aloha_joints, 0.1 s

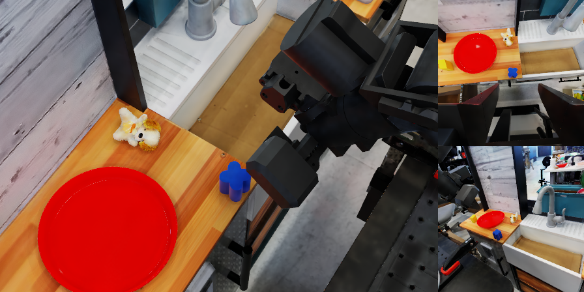R joints 4 104 62 -18 4 8, 427 19 219, 51 -4 -86, -9 -100 -1, 54. Camera 297 356 856, 26 -39 -88, -84 -55 0
[0.075, 1.813, 1.088, -0.314, 0.078, 0.140, 0.63]

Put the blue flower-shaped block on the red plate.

[0.086, 2.041, 1.162, -0.226, 0.090, 0.174, 0.56]
